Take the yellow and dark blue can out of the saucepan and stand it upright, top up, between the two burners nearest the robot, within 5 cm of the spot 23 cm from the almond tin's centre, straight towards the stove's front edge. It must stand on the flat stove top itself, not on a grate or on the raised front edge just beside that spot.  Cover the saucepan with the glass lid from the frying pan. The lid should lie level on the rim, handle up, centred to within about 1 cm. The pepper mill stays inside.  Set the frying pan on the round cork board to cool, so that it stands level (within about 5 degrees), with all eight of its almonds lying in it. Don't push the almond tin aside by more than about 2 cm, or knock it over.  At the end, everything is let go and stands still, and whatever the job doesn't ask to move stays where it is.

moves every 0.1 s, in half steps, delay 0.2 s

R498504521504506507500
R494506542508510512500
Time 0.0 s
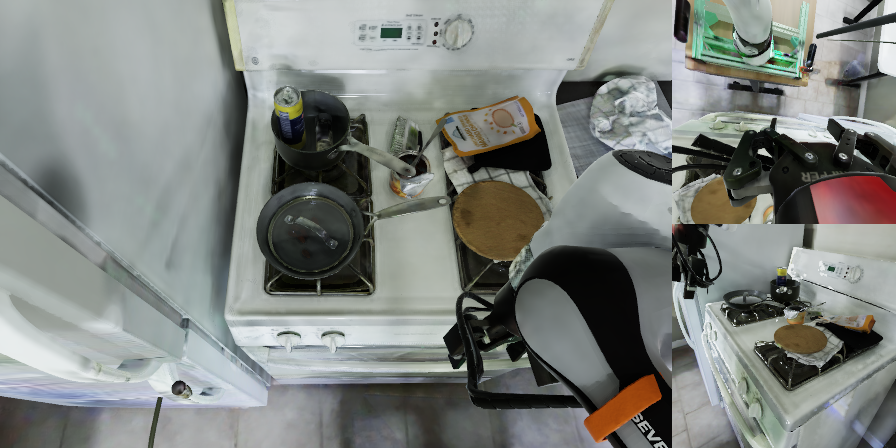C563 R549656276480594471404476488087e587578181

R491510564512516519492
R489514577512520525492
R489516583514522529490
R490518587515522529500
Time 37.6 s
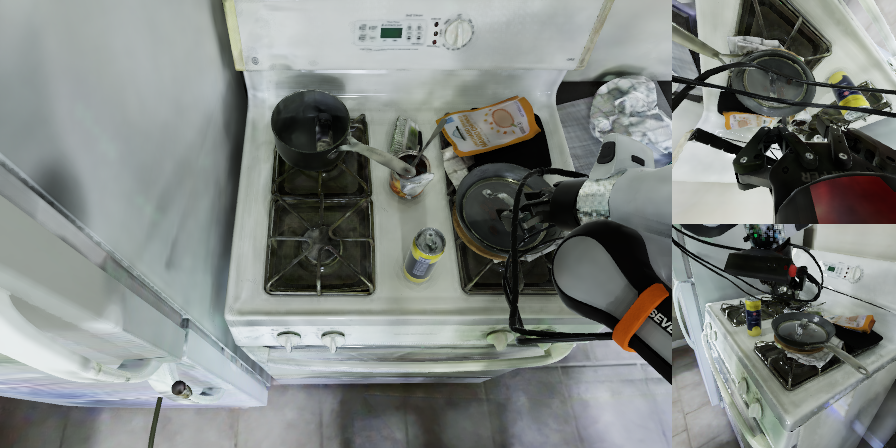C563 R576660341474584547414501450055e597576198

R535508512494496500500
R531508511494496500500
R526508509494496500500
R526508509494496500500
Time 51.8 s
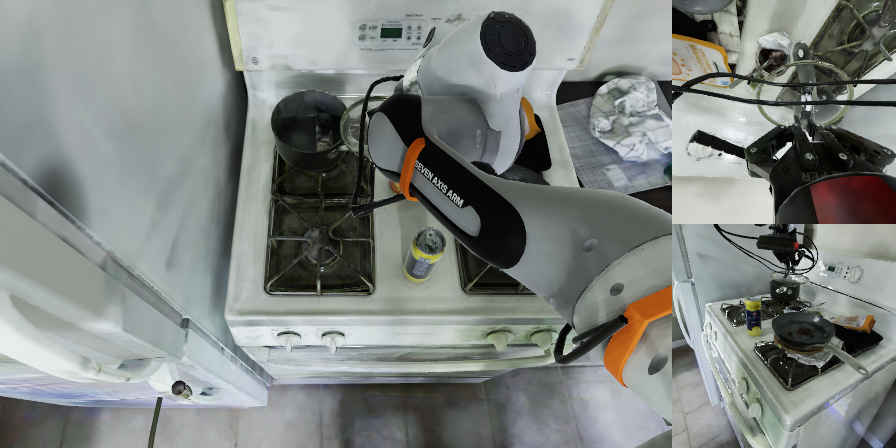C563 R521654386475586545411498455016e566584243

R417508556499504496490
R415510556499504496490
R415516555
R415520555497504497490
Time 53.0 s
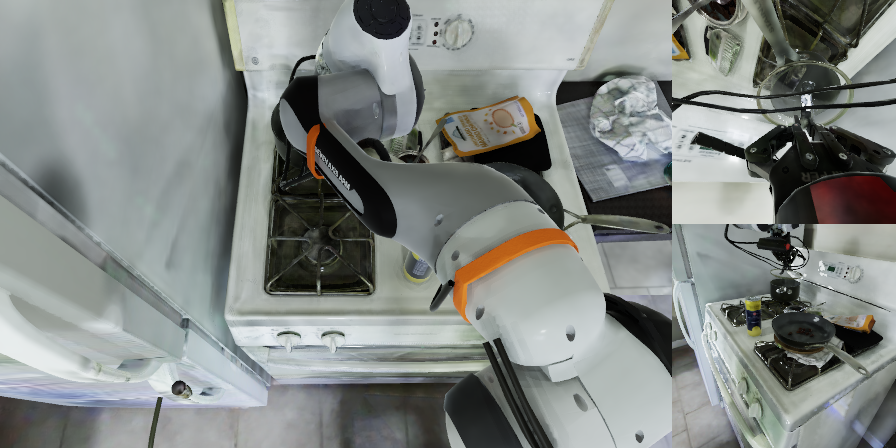C563 R493658401478586546408498460016e550602260

R472518517
R471518515
R471518515
R475518512
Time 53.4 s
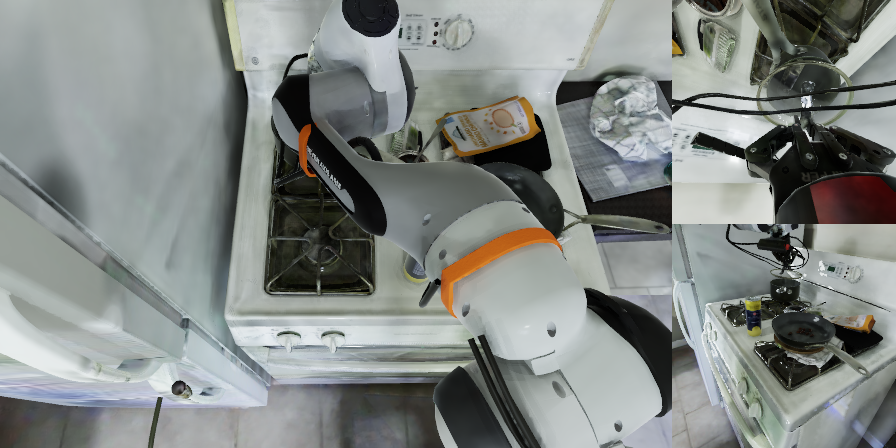C563 R491659403478586546408498460016e549604262

R480516509
R483514505
R487512504
R488512502
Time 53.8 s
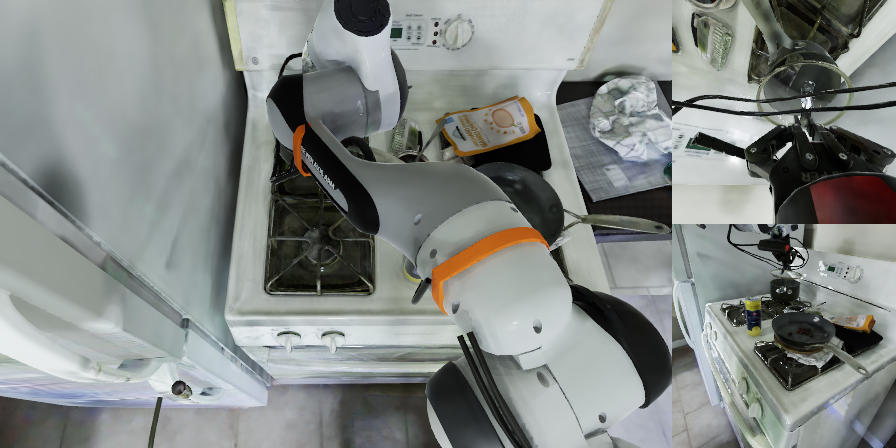C563 R489659404478586546408498460016e548607264

R488512502
R488512502
R490508501
R494504502
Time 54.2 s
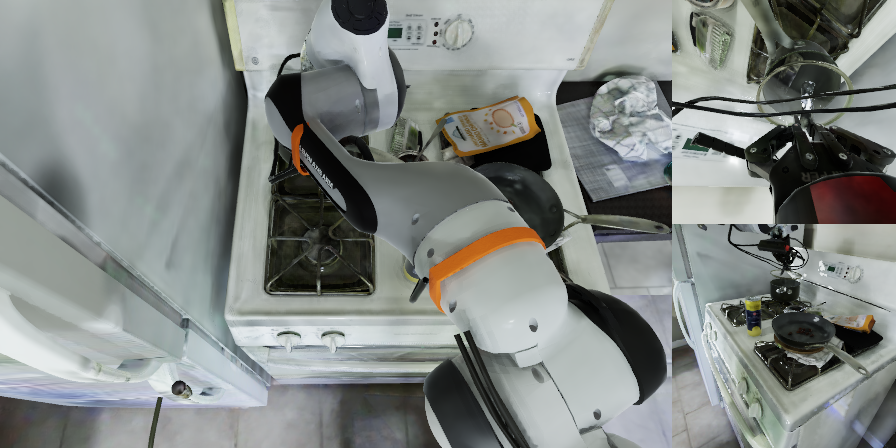C563 R488661404478587545409498459016e547608265

hold
hold
hold
hold
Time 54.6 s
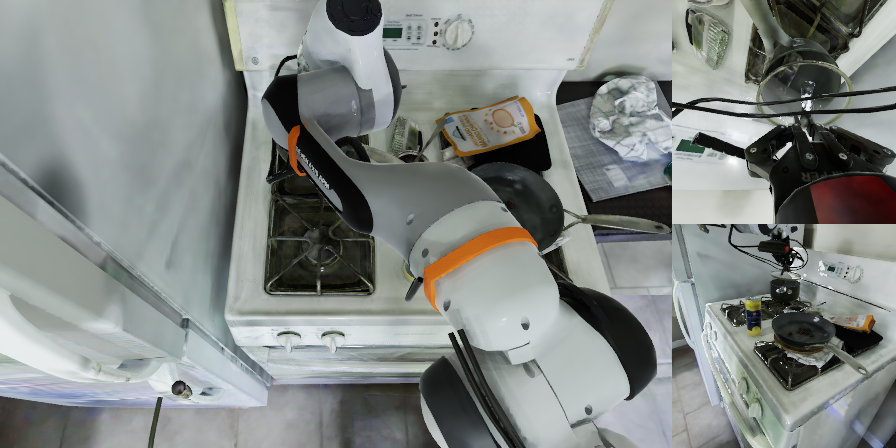C563 R488661405478587545409498459016e547609265

hold
R499500496
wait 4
R501512496503500501490
R502522493
R502528493
R502526493
R502522493
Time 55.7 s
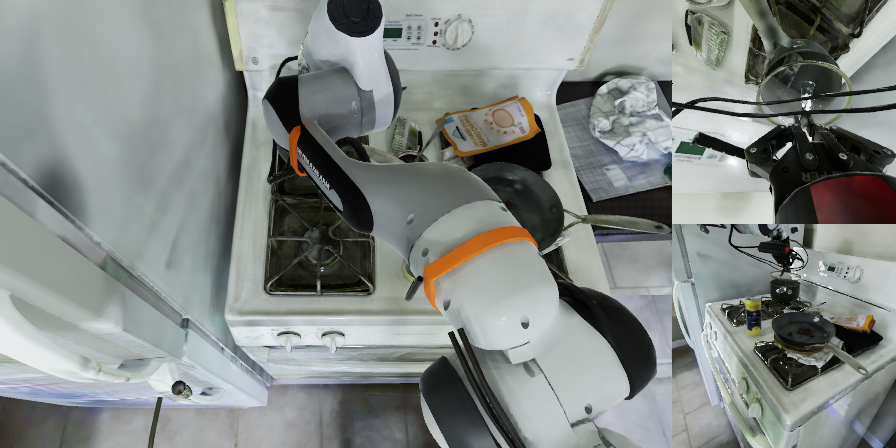C563 R488663405478587545409498459016e547609265

R500516494505498503490
R500510494507498502490
R500510494507498502490
R499510492
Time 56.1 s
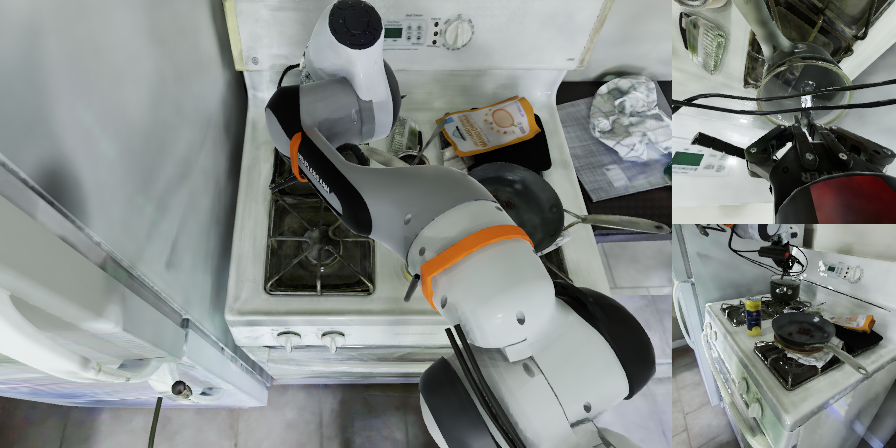C563 R488667405478586545408498460016e547609265

R501506491
R501506489
R501506489
R501506489
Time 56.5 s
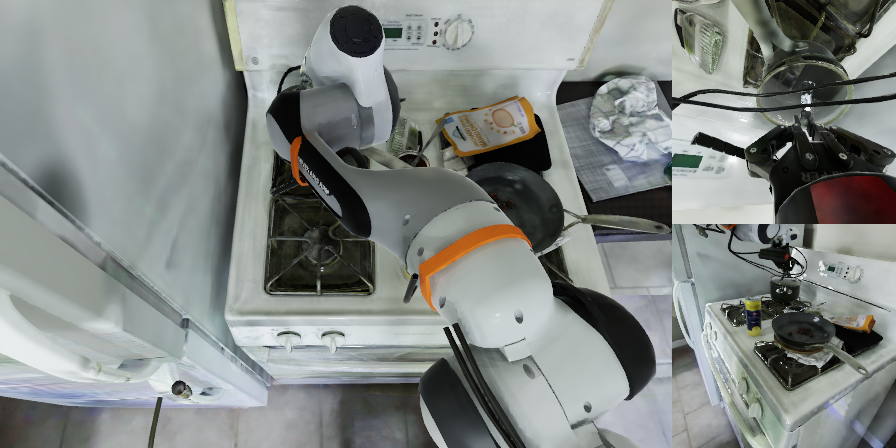C563 R488668405478586546408498460016e547609265

R501506489
R501506489
R501506491
R502504493
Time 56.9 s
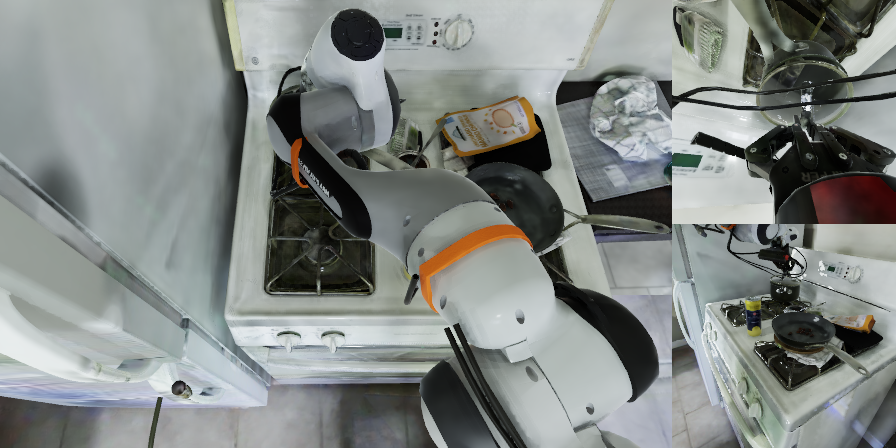C563 R488668405477585547409498459016e547608264

R503502497
hold
R505498503
R505498503
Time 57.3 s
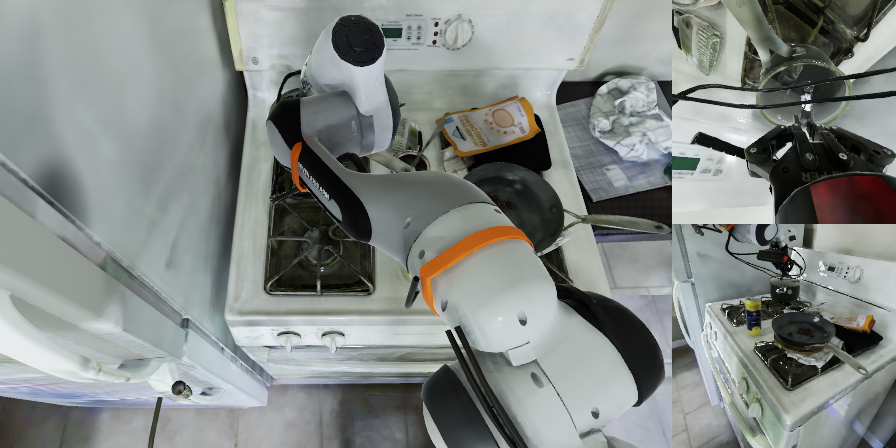C563 R487668404477585547409498459016e547607263

R506498505
R506498505
R503498503
R503498503
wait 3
R501500502499500498520
R501500502499500498520
R501500502499500498520
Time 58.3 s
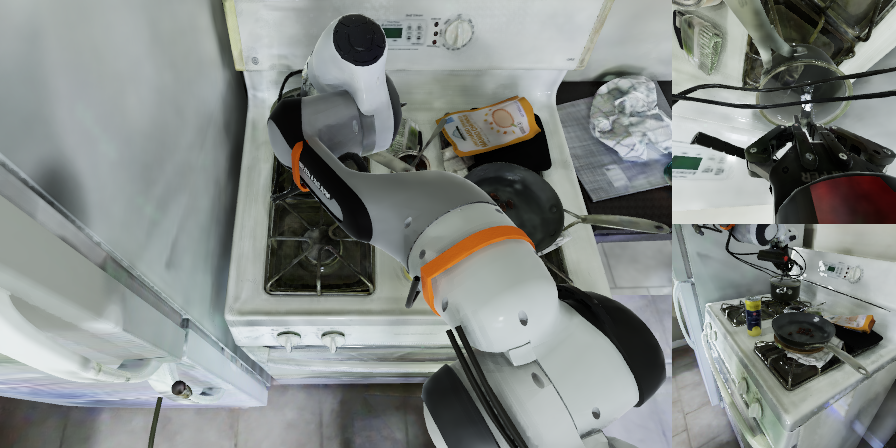C563 R488668404477585547409498459016e547607263

R498502501497500499511
R495506497
R492508496
R493508498
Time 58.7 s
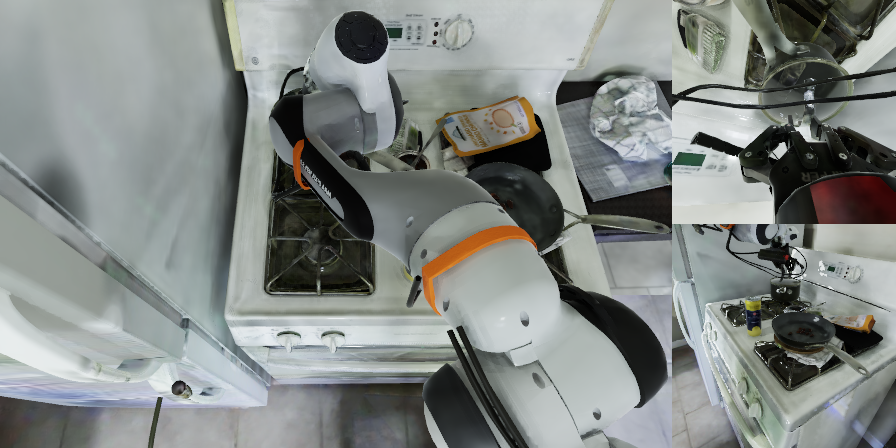C563 R489667404477585547409498459037e547607263

R494508502
R497506503
R497506505
R497504505
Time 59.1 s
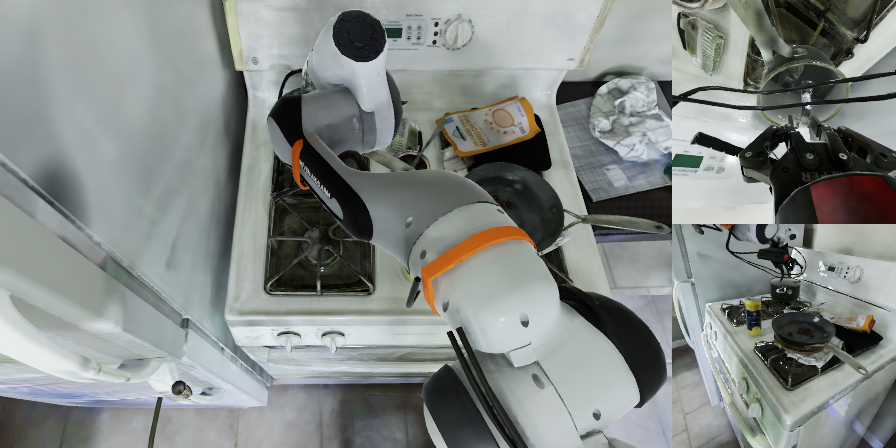C563 R488668403477586546409498459037e547607263

R497502505
R505474494501500502506
R509446482501502502506
R520410464500502500524
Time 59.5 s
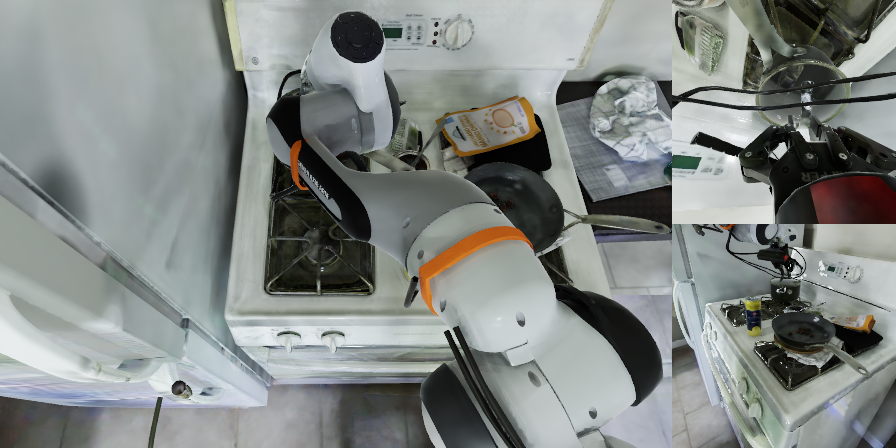C563 R488667404477585547409498459040e547606263

R529382447500502500520
R536364430497502499540
R543362417497502499532
R536408430496502499522
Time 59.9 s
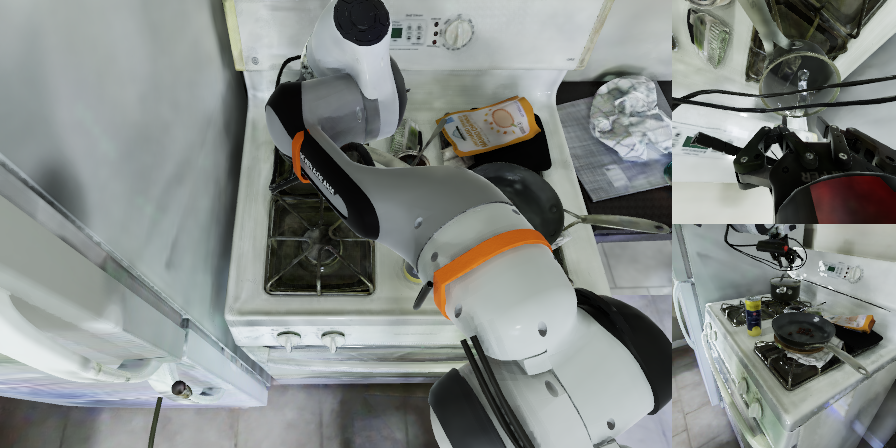C563 R489650401477585548409499458070e550601259

R529456447496502499513
R522496464
R518516477
R513518481
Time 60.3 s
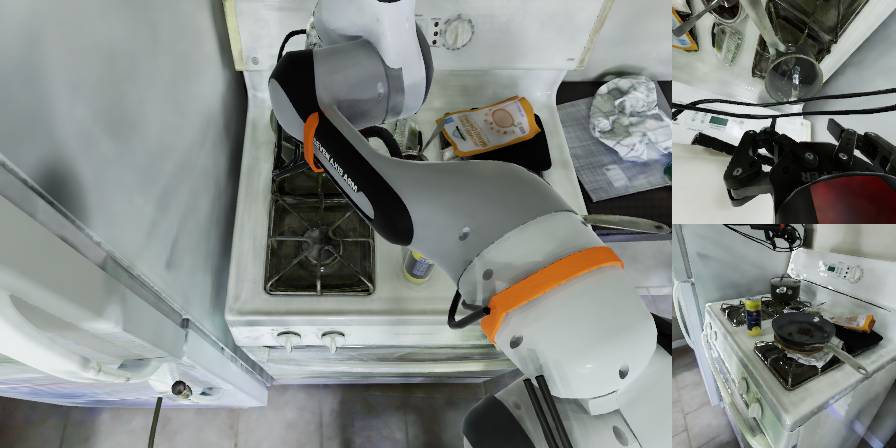C563 R492640395476585547409497458087e552595255

R512510484
R510502486
R507498489
R506496494
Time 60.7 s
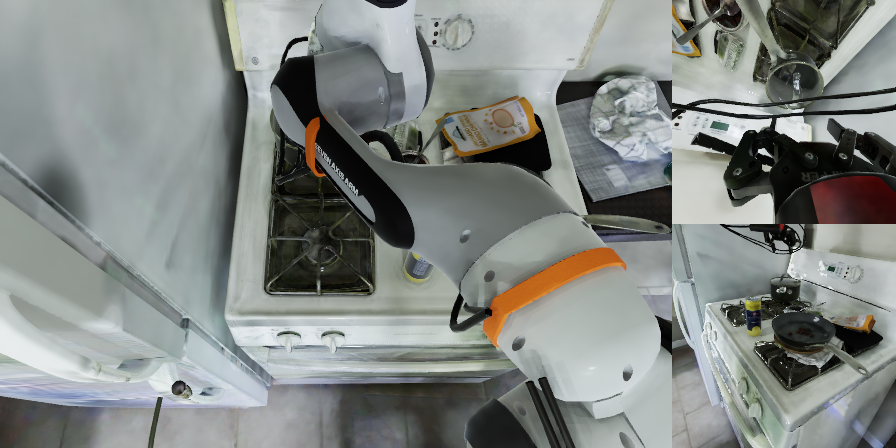C563 R493642394478586546409498459087e553594253

R503498497
hold
R499502503
R497502505
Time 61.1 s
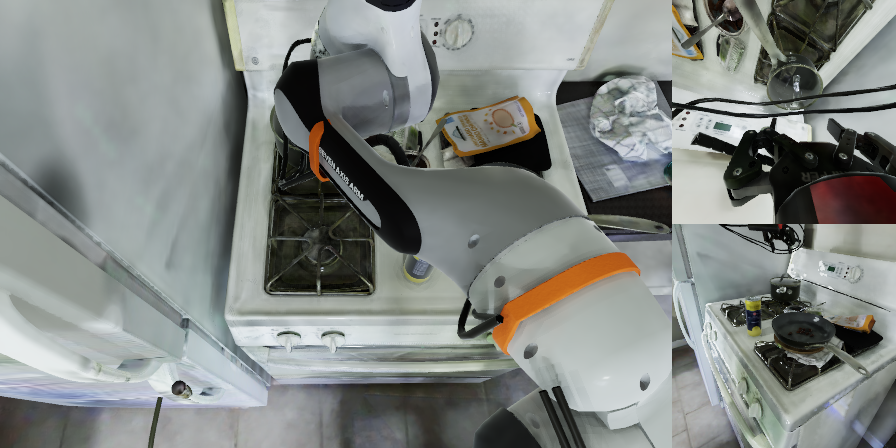C563 R494642392477586546409498459087e554593252

R497502505
R497500505
R497500505
R497500505
R497500505
R497500505
R497500505
R497500505
R497500505
R497500505
R497500505
hold
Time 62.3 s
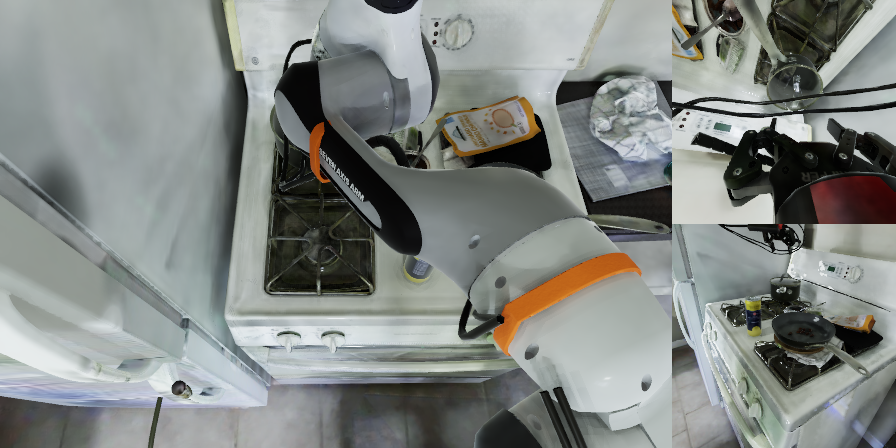C563 R494642392477586547409498459087e554593252

hold
hold
hold
hold
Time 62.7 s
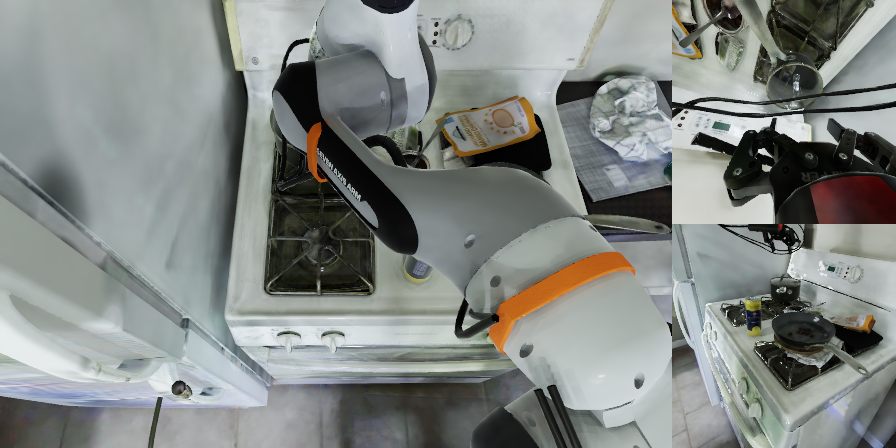C563 R493642393477585547409498459087e553593252

done
